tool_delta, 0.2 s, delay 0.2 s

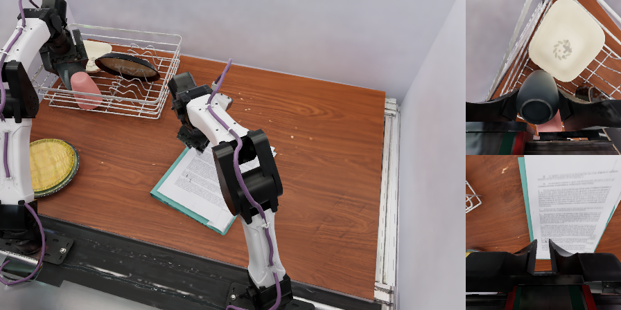R -99 845 624, 5 92 38, 85 16 -50, 26. L -513 845 934, -18 88 44, 93 1 37, 73. Camera 945, 0 82 58, 100 0 0

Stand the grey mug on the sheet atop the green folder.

R500500500500500500501 L518500460500504499459
